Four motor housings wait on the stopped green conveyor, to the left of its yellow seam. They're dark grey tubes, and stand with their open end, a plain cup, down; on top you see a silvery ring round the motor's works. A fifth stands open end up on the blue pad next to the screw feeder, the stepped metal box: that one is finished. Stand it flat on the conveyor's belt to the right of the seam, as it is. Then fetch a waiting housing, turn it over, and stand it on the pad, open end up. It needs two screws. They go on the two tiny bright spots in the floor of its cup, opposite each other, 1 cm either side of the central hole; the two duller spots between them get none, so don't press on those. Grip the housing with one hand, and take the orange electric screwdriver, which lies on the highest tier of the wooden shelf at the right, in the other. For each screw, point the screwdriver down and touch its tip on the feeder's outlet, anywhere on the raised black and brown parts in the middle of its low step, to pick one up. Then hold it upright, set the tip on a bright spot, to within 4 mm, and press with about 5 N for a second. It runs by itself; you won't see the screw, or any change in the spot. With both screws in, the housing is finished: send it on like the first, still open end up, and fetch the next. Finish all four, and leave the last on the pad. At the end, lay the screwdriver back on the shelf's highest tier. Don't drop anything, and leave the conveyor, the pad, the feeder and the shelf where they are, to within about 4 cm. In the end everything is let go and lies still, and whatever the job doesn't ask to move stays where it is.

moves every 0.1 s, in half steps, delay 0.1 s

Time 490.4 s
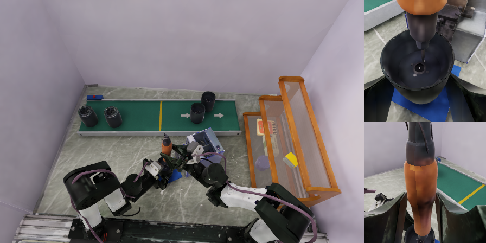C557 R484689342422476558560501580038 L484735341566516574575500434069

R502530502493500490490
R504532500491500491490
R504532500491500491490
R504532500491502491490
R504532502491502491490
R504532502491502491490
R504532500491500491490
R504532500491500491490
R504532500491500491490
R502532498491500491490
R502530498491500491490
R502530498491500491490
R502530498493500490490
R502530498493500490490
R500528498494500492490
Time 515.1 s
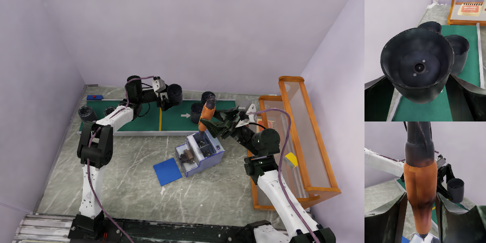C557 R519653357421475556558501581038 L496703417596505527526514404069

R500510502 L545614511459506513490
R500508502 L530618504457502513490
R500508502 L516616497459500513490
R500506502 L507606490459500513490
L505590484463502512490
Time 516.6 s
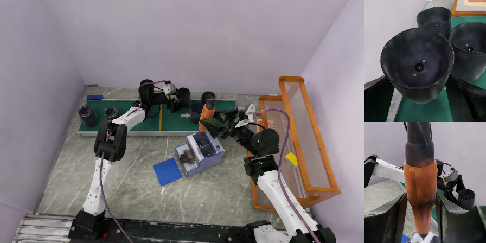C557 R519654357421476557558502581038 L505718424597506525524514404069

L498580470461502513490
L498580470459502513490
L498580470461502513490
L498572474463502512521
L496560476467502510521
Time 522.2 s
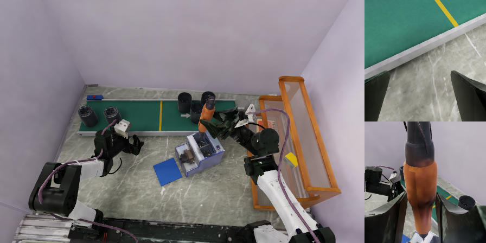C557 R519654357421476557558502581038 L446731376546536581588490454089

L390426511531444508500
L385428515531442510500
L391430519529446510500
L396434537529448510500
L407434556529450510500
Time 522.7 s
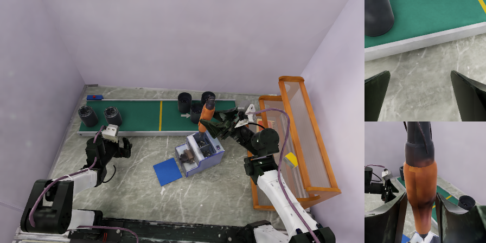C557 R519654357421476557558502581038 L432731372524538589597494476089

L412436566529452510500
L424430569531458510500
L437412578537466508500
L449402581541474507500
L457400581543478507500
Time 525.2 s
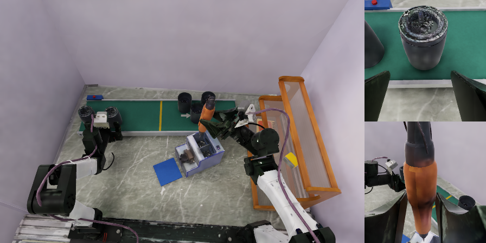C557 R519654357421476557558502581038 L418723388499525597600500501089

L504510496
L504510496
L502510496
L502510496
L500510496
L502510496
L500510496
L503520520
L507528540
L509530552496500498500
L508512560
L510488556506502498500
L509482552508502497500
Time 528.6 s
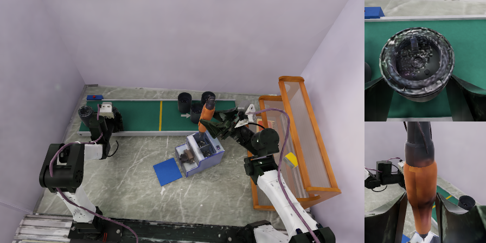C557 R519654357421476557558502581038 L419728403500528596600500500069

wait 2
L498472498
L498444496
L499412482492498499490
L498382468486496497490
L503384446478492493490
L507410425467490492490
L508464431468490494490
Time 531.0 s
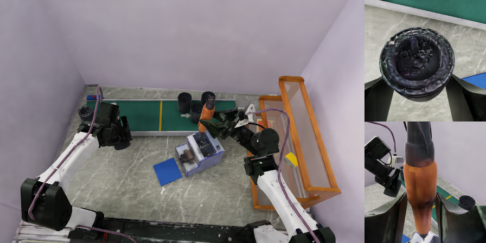C557 R519655357421476557558502581038 L436713364498585552597488522069

L533512420460490495490
L534514412455490493490
L527510424462492494490
L533514418457492493490
L534516410453490493490
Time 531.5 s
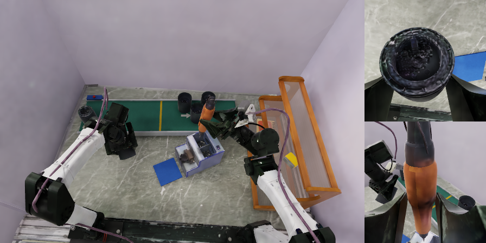C557 R519655357421476557558502581038 L443715353500594533595490530069

L529512422462492494490
L535514416457492493490
L536516410453490491490
L527512422459492493490
L533518414455492493490
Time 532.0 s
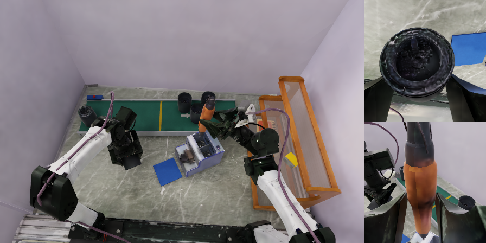C557 R519655357421476557558502581038 L449718343503599513592492537069

L534522408451492491490
L527520418458494495490
L528532408451494493490
L526542400445492493490
L518538409452494495490
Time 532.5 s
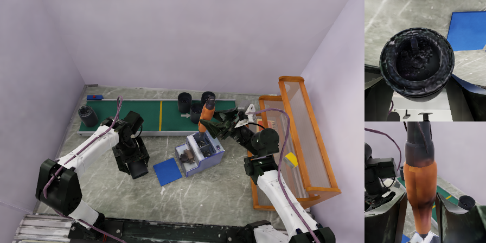C557 R519655357421476557558502581038 L457722335510599496590493543069

L520548411462496498490
L521554415474498500490
L515548425482500499490
L512550437486500499490
L509550455490498499490
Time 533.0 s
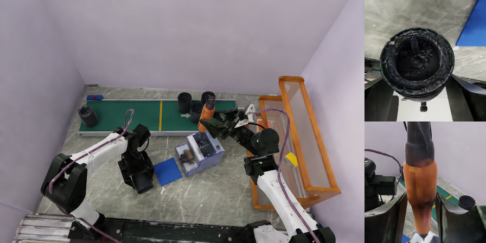C557 R519655357421476557558502581038 L461731324511598481589499545069

L504552462492500499490
L500550462490500501490
L496536466490502501490
L494522470488502501490
L494510468488502501490
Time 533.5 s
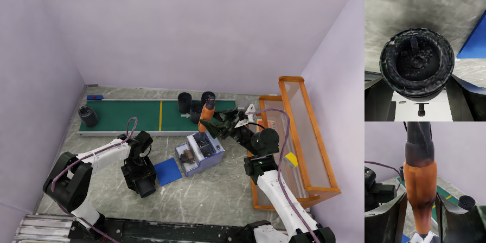C557 R519655357421476557558502581038 L463739322513598482588497546069

L492506464486502503490
L490506465486502503490
L490506465486502503490
L492506466488502503521
L492506466488502501521
L492506470488502503519
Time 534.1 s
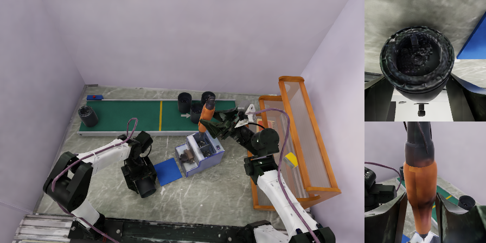C557 R519655357421476557558502581038 L463740322513598482588497547070

L495498492
L496496504
L496496506
L496494506
L497468508517500509500
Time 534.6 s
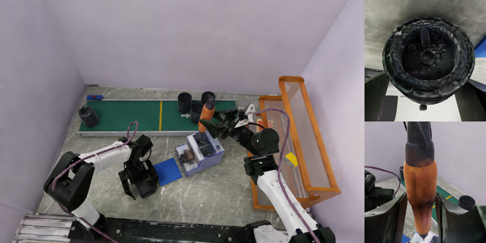C557 R519655357421476557558502581038 L463741317512596476589500546089

L497440512531500514500
L497404514543500519500
L497374518551500521500
L493404518541540513500
L485448513527584508500
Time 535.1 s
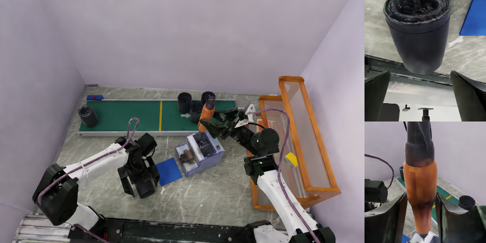C557 R519655357421476557558502581038 L464727317506600492591498542089

L478490507515622509500
L480506507508646505500
L491502511508660499500
L495496516510666495500
L497496520510670493500
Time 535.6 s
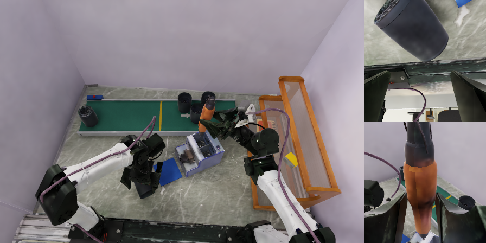C557 R519655357421476557558502581038 L462724316500600496597499475089

L497496520510672493500
L499496522508672494500
L502496524508672494500
L504496524508672494500
L503496522507672492500
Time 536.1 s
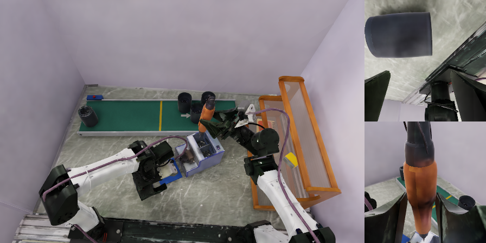C557 R519655357421476557558502581038 L461724316499600496534497406089

L501496518505672492500
L499498514505672492500
L503498514506672494500
L505500512506674494500
L505500512506628496500
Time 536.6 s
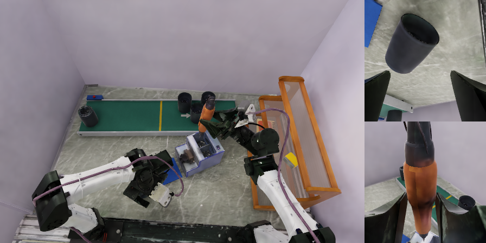C557 R519655357421476557558502581038 L461723317499600497441497419089

L507500510504584496500
L506500508504546498500
L504502506504526498500
L502502504504516498500
L500502504504510498500
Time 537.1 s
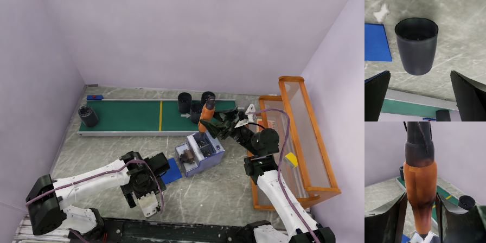C557 R519655357421476557558502581038 L461723318499600498413498451089

L500502504502506498500
L502500504
L504500504
L504500504
hold
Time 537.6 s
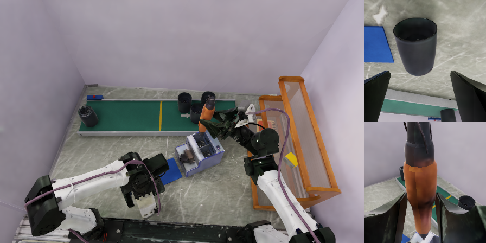C557 R519655357421476557558502581038 L461723318499600498411499455089

hold
hold
L497520514512498505500
L494540528523496513500
L492560533529496514500
L500568532529496514500
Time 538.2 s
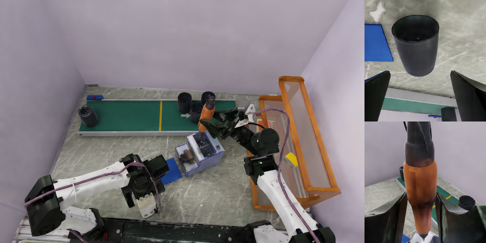C557 R519655357421476557558502581038 L460726320497600504411499455089

L506566526523496509500
L509560521516494503500
L511548517510494499500
L511540513506496498500
L509528509
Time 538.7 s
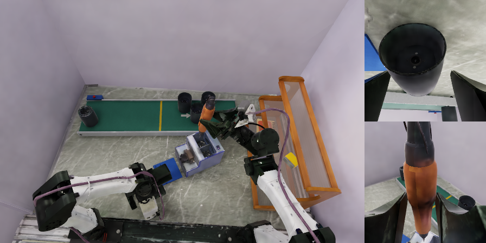C557 R519655357421476557558502581038 L459738323492599513411498455089

L504518506
L502510504
L500508502
L498508502
L496508500
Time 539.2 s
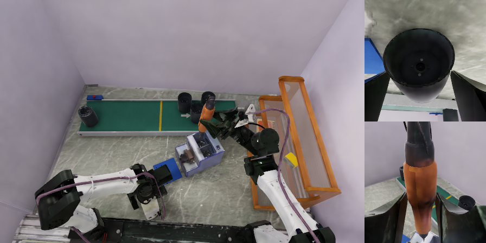C557 R519655357421476557558502581038 L461740323494599514411500455089

L496506500500496504466
L496504498500496502466
L496502500500498500475
L500500500500498500487
L500500500500498500487
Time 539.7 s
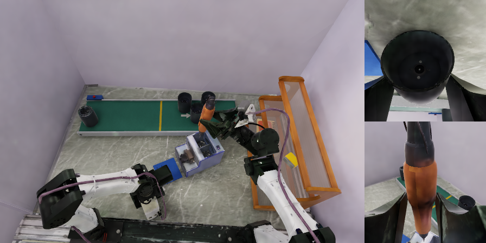C557 R519655357421476557558502581038 L460741323492599514411499454069

L500500498500500500487
L500470502
L502440502
L504440504
L510428507501492486490
L512428507500484474490
L512432505498474466490
L518432507495470458490
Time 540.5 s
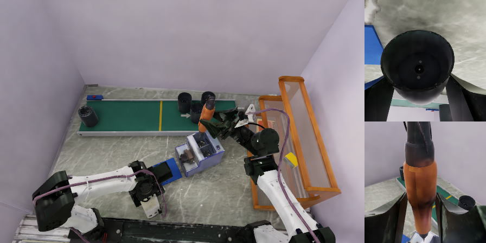C557 R519655357421476557558502581038 L460734324495599513413502450069

L523438509495468452490
L526444506495468450490
L531444508495466448490
L537446508495468446490
L541448511497468446490
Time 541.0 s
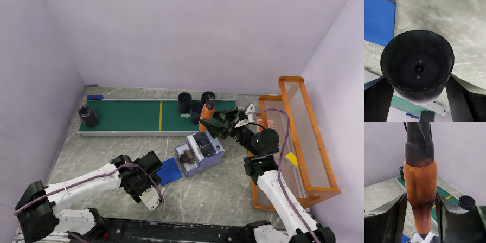C557 R519655357421476557558502581038 L460726325514598512429518432069

L545446515496468444490
L547448517498468442490
L549450517496466442490
L549454519498468442490
L551454519498468442490
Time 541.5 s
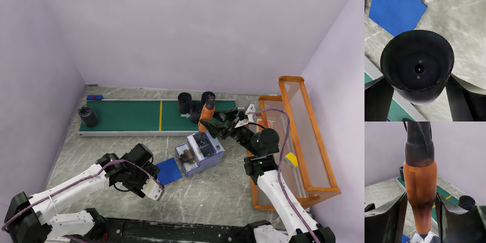C557 R519655357421476557558502581038 L463721327536592515453532418069

L554456523498468442490
L558452526500468440490
L560452528502468438490
L562450530502468438490
L562448534504468436490
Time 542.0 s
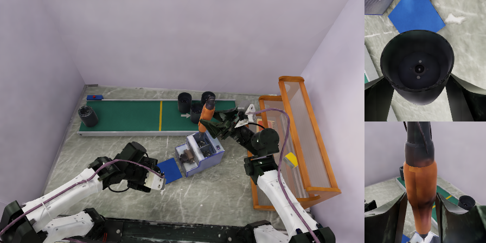C557 R519655357421476557558502581038 L467719329553582522482536409069

L565444538506466435490
L565444540506466435490
L565440542508466435490
L565436544510466433490
L565434546512466433490
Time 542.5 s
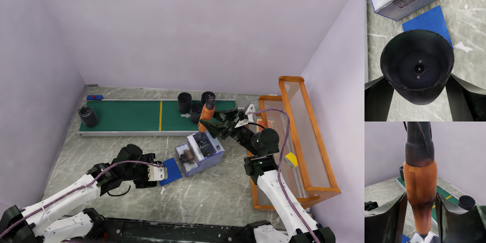C557 R519655357421476557558502581038 L473720332565568533513533407069

L561432548512464433490
L561428552514464433490
L561428550516464433490
L561430548516464435490
L559434548516462435490
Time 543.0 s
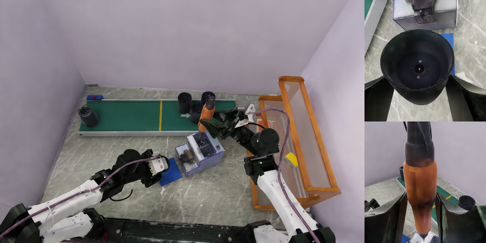C557 R519655357421476557558502581038 L478721336571552548542524412069

L557432550516460435490
L553432551518460433490
L549430549518458431490
R479508481502506502490 L543438545520464437490
R460518462504514504490 L541442541520470443490
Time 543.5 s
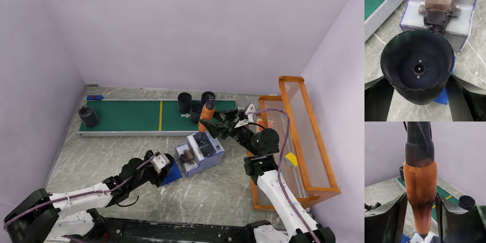C557 R519654357421476557558502581038 L484725340568538563565510424069

R442526446506520506490 L537446540523476446490
R457520455506518506490 L532434534523484454490
R478530473508526505490 L525446522524490460490
R493544490510534507490 L519456515524496464490
R493562490510536507490 L517472509522498469490
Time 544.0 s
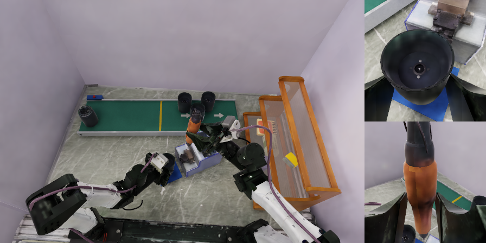C557 R508660348424474559561501579038 L486731343563529572575502433069

R491560485510526507490 L512482505520500475490
R501536492515520509490 L514466507522500475490
R510514503517518511490 L510472503519502479490
R510506501517514511490 L508478499515502483490
R504494494517508509490 L508478499513502487490
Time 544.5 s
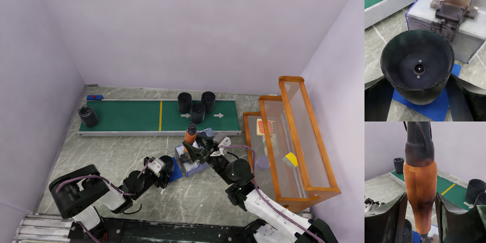C557 R506675346432475569571501571038 L485735342564521574575500434069

R501494490515504509490 L508482499509502491490
R501494490512502507490 L508484499510502493490
R501500492510500507490 L506488500508502494490
R499506490508498505490 L506490498508502494490
R497510490508498503490 L506492498506502496490
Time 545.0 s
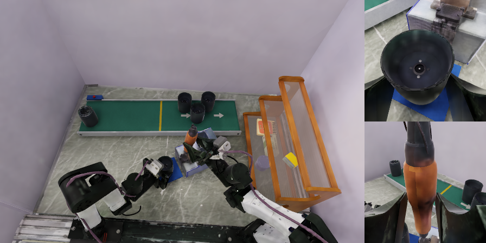C557 R506677346435472570573500568038 L485735342565517574576499435069

R497510490508498503490 L504496496506502498490
R497506490508498503490 L504496496
R497498488508498505490 L504496498
R497492488508498505490 L506496498
R499488488508498505490 L506496498
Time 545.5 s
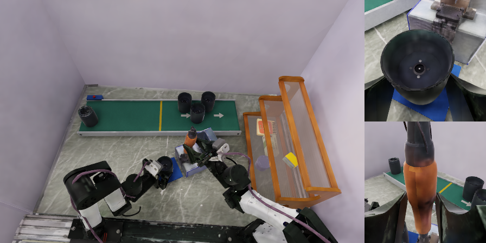C557 R506681347435472570573500568038 L484735342565516575576499435069

R497490488508498503490 L506496498
R497492490506498504490 L506496498
R497496490 L506496498
R498496494 L504496498
L504496498
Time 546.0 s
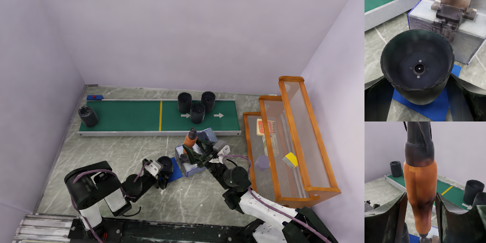C557 R506679345435469569573500569038 L484735342564515575576499435069

L504496498
L504498500
L502496500
R500504502 L502496500
R500504502 L502496500
L502496500
L502498500
L502498500
hold
R498514504496500496490
R497526510494500494490
R497538508492500493490
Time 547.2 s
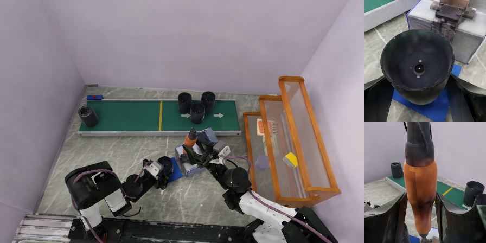C557 R506679345435468569573499569038 L484735342565515575576500435069

R496546504489500491490
R500540498492498493490
R504536494492498495490
R504536494492498493490
R502534496492500493490
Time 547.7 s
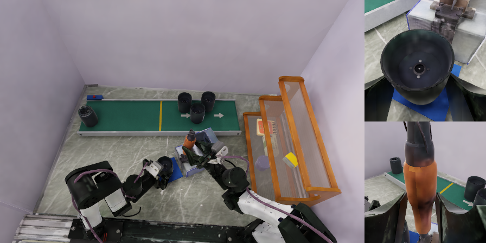C557 R506683345434470569573500569038 L484735342565515575576500435069

R500534498490498493490
R500534498490498493490
R502504498496500496490
R506474498504500502490
R511448491510500507490
R517420485517500513490
R486414477517492513490
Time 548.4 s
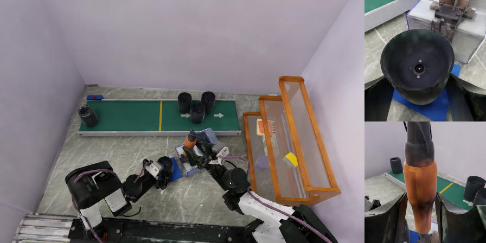C557 R506682345434470569573500569038 L485735342565515575575500434069

R456416469515484513490
R448434475511482509490
R429450480506480506490
R421468491502482502490
R418474495502482500490
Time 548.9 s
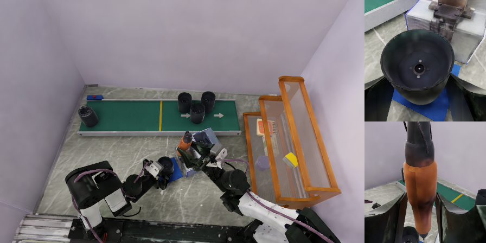C557 R501675340431464563567499574038 L485735341565515574575500434069

R432496500498486498490
R458506509498494496490
R475508514498498496490
R479504513498498498490
R479498511500498498490
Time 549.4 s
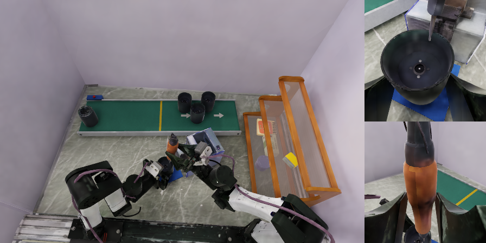C557 R490682340424473559561500579038 L485735341565515574575500434069

R481492509500498500490
R480488507
R482478507
R482474507504498504490
R484470507504498506490
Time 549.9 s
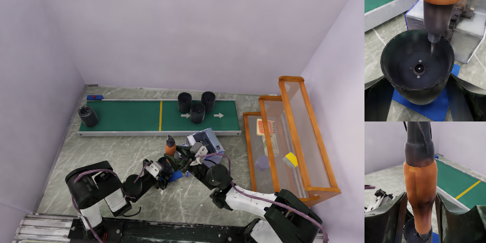C557 R488689341423479560561501579038 L485735341565515574575500434069

R484472507504498506490
R483476509504498504490
R482478507
R484478507
R488478505
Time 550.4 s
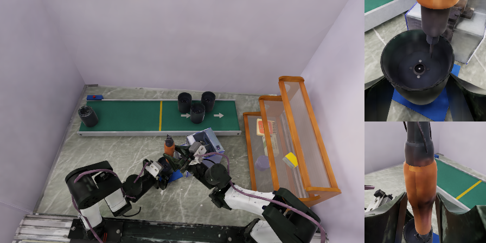C557 R487689342422479560561501579038 L485735341565515574575500434069

R488478505
R488478505
R488478507
R490478505
R494480502
R496480498
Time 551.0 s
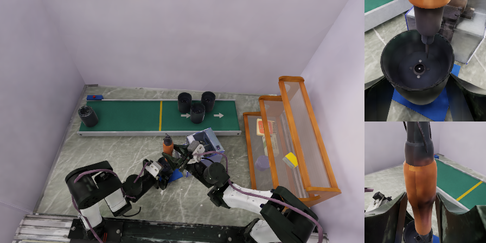C557 R486689342422479560561501579038 L485735341565515574575500434069

R498484498
R500488498
R502492498
R502494500
R504494500
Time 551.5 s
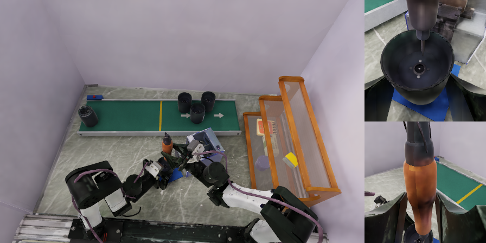C557 R485687343422478559561500580038 L485735341565515574575500434069

R502496500
R502496500
R502494500
R502496500
R502496500
R502496500
R502496500
R502496500
R498500500
R492504501498498500490
R490506501
R490506499
R490508501
R490510501
R490510501
R492510501
R492510501
R492510501
R494510500
R496508500
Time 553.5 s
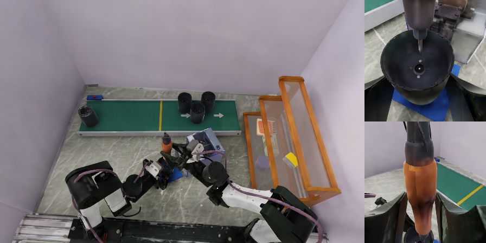C557 R485687343422478559560500580038 L485735341565515574575500434069

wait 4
R498504502500500498490
R496510504498500498490
R496514504
R494518506498500496490
R496516504
